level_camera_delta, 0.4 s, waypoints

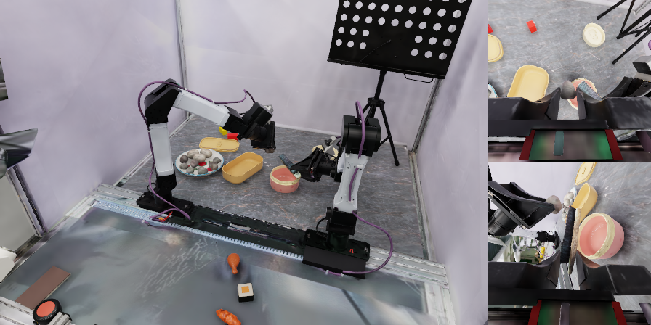R 193 709 1011, -81 16 57, 36 89 27, 32. L 102 664 1100, 48 53 70, 88 -23 -42, 33. Camera 817, 0 56 83, 100 0 0

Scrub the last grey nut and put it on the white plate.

R501504503496503500468 L349516483440523528467
